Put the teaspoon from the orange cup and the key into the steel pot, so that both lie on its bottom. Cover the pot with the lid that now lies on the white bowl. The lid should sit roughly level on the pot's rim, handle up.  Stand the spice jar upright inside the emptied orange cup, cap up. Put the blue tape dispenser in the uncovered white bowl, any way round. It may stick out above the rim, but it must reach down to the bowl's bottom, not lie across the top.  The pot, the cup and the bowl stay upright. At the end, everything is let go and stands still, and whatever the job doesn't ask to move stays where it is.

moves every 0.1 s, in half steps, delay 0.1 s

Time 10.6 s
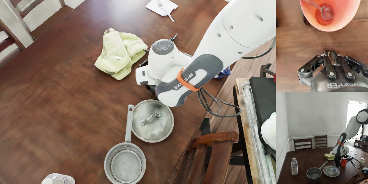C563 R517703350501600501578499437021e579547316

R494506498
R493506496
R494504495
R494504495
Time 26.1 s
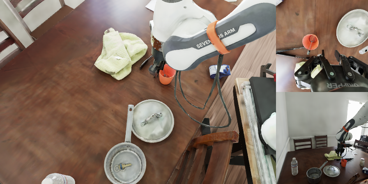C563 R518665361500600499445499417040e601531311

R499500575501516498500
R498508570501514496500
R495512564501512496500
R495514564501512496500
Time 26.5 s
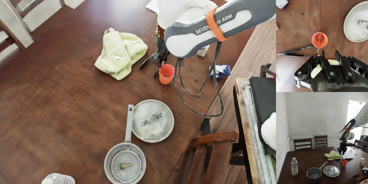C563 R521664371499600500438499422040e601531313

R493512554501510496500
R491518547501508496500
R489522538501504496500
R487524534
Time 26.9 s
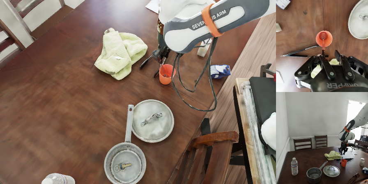C563 R523666377499600500434499425040e599532315

R485524532500502497500
R484524534
R483522535501502498500
R481522534
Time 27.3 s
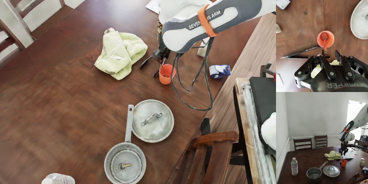C563 R524669378500600498433499426040e597534316

R481520531504502498500
R478516529
R478512526
R478508523
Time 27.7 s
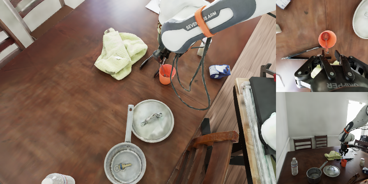C563 R524671380501600498432499426040e595535317

R478506523
R478504523
R480506520
R488506514
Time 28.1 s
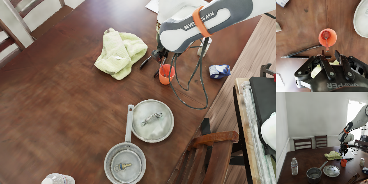C563 R523671381500600499432500426040e594536317

R495506506
hold
hold
R501496496
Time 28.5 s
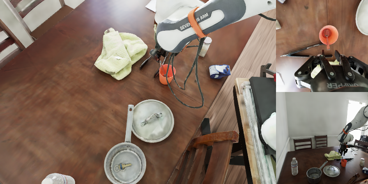C563 R521672383501600500432501426040e592537318

R503494497
R503494497
R503494497
R503494497
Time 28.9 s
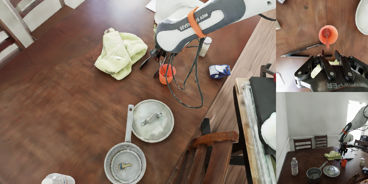C563 R521672383501600500432501427040e592537318

R503494497
R503496497
R503496497
R505498497
R505498497
R505500497
R505500497
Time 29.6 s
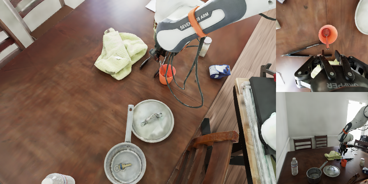C563 R521672383500600500432501427040e592537318

R505500497
R505500497
R505500497
R504500498
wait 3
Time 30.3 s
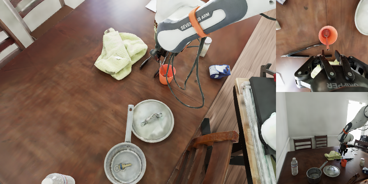C563 R521672382501600500432501427040e593537318

hold
R503516500
R503530500
R503538500500498500500
R499542504
R492544509
R490542512
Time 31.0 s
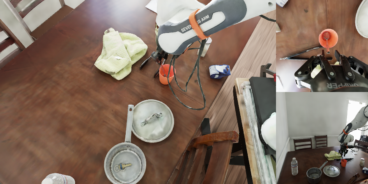C563 R523674381503600499432501427040e592537318

R488540514
R487534512503498505500
R487532512503498505500
R488532511502498507500
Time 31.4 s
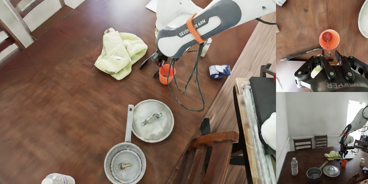C563 R524678381503600499432502426040e591539319

R488532511500498506500
R489528509500498506500
R488522511500498506500
R485518511502498507500
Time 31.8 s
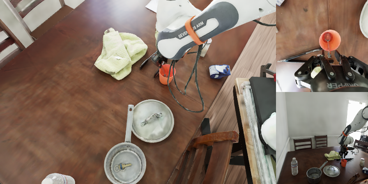C563 R524680381503600499432501426040e590539319

R484516510502498507500
R484516510502498507460
R489516509502498504460
R493512508502500501463
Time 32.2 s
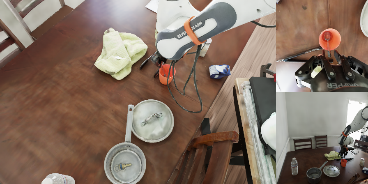C563 R523681381501600499433500426032e589540320

R495506506502500501473
R493500505500500500483
R493498502500500500489
R496498502500500500489
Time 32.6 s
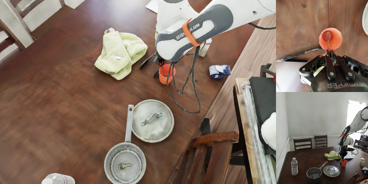C563 R523682382501600500433500426012e588541320

R497498500500500500489
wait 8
R501482498
R501466498
R501426498
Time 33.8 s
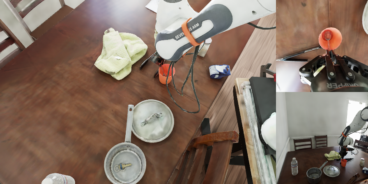C563 R522682382500600500433500426012e588540320

R504390495
R510352495498500496490
R514332493498500493490
R509342474495498490490
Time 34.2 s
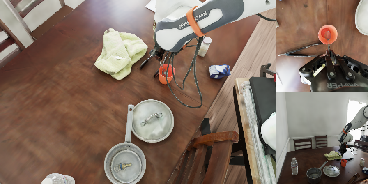C563 R520669383500600499434499425012e593537318

R502364454495498488490
R492414433496498486490
R484456420499498486490
R481488415499498486490
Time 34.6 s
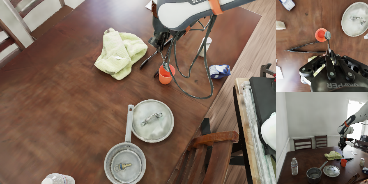C563 R518650376502600494436497423012e602531314

R478502415499500486490
R478504418499500486490
R476502424500500484490
R473502427500500484490
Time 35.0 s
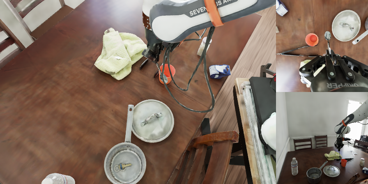C563 R513650361507599491437497422012e601531311

R470504427500500484490
R470504427499500486490
R469504426499500486490
R467504424499500486490
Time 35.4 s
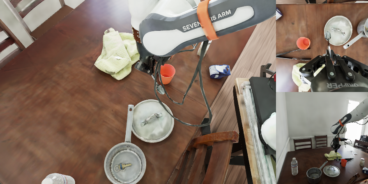C563 R508650348512599489439499421012e598532309

R466504423498500487490
R464504422498500487490
R463506421496502489490
R463506421496502489490
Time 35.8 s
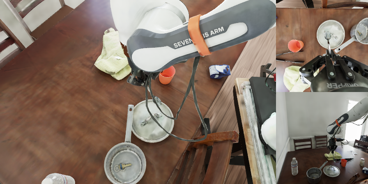C563 R502651335517598487442499419012e594534307

R462506422498502487490
R462506422498502487490
R460506421496502486490
R460506421496502486490
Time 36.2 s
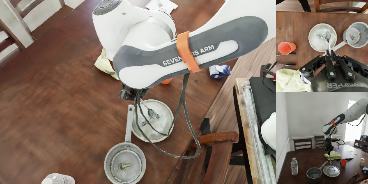C563 R497652322521597485443499418012e589537304

R460506421498502487490
R459506422498502487490
R460508421498502487490
R460510421498502487490
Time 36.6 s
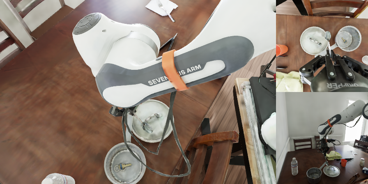C563 R491652309525595482445499417012e584541302

R459512422498502487490
R459516422498502487490
R457518424498502487490
R461520429498502487490
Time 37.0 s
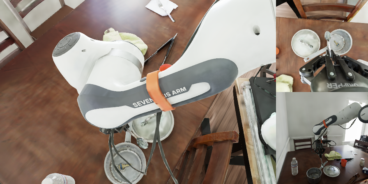C563 R486654295530593480447499415012e578546299

R463520439499502489490
R468520451501504490490
R477514472502504491490
R481510479501506493490
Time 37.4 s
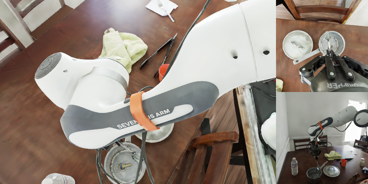C563 R481656285533592478448498414012e572553297

R484508481501506493490
R487506481501506493490
R490506484502504494490
R492506485502504494490
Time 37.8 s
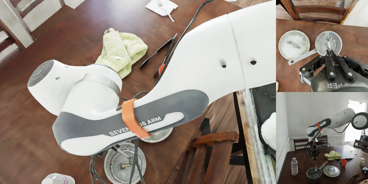C563 R479658281535591477449498414012e569556296

R493506486504506493490
R493506486504506493490
R492506488504506493490
R494506492502506494490
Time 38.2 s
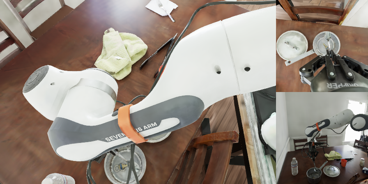C563 R477658279536590477449498414012e568559296

R497504497504506495490
R500502503504506495490
R502500504504506495490
R503500505504506495490
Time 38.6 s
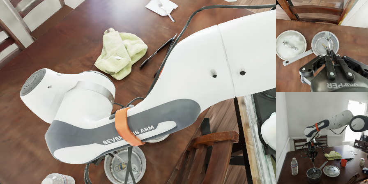C563 R476659277536590477449498414012e567560296

R503500505504506495490
R503502505504504495490
R500502506
R500502506
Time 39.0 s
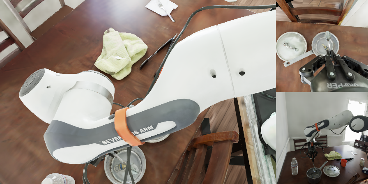C563 R477659277537590477447499415012e567561296

R499502507
R500500506
R500500506
R500498506
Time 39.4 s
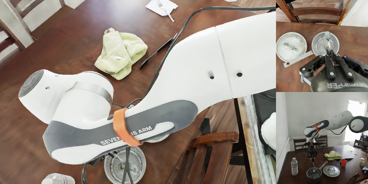C563 R477659277538590477447500415012e566561295

R500500506
R500500506
hold
hold
hold
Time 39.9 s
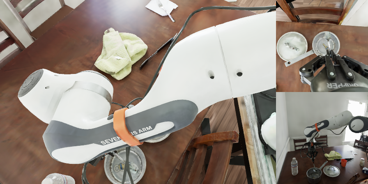C563 R477659278538590477447501415012e566561296

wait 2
R497520500
R493540502
R492564503
R486580504
R483590501
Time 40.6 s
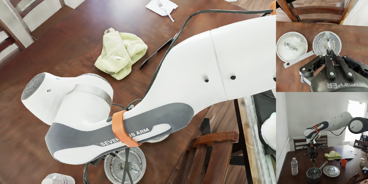C563 R477663278539589478447502415012e565563296

R482592500
R483566498498498506490
R484558497498498506490
R485550495496498507490
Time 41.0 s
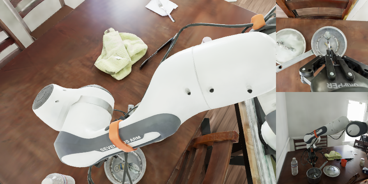C563 R477675279540589478447503415012e562569295

R484546494496498507490
R487536494496498507490
R488534492496500507490
R489530491496500507490
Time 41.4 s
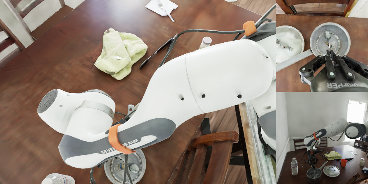C563 R477681279540589478447503415012e561572295

R491528489496500507490
R494526489496498505490
R495524490496498505490
R498522490496498505490
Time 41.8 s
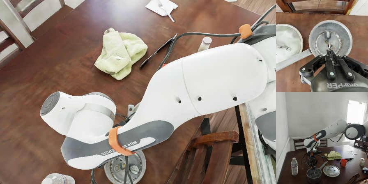C563 R477685279540589478447503415012e560573295

R497522492496498507490
R498520490496500507490
R498516490496500507490
R499512492496500505490
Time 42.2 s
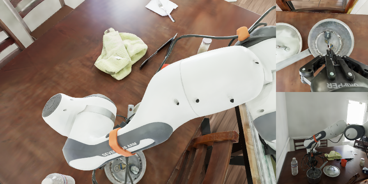C563 R477687279539589479447503415012e560574295

R502508491496498505515
R499508492496498505515
R499506492496498505515
R499506492496500505506
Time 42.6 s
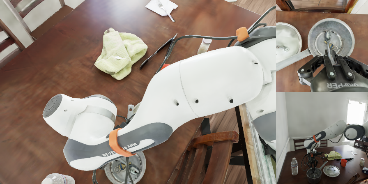C563 R477687279539589479447503415024e560574295

R501506493
R502504494
R504500495
R504494495
